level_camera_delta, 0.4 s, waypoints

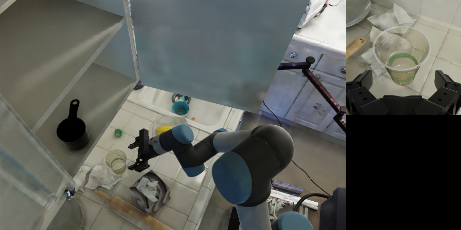R -175 1154 507, -76 65 -4, -5 0 100, 85. Camera 1263, 0 85 53, 100 0 0

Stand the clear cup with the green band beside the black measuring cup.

R450547495500500500501
